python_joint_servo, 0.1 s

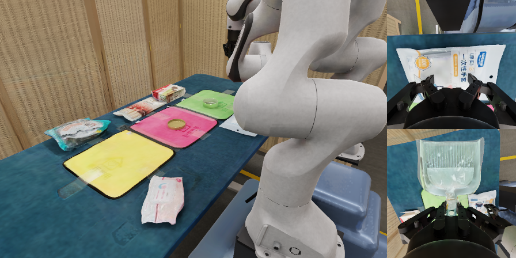R joints -49 -1 31 -133 1 132 37, 480 -407 198, 0 0 -100, -98 18 0, 23. L joints -63 29 3 -123 -3 153 78, 290 -242 12, 1 -2 -100, 2 100 -2, 85. Camera -68 691 520, 51 -70 -50, -81 -59 0
right.servo_j([-0.858, -0.017, 0.542, -2.319, 0.009, 2.301, 0.639])
right.gripper.move(0.023)
left.servo_j([-1.096, 0.507, 0.053, -2.149, -0.048, 2.678, 1.370])
left.gripper.move(0.085)

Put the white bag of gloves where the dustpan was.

right.gripper.move(0.000)
left.servo_j([-1.124, 0.653, 0.045, -1.945, -0.050, 2.594, 1.314])
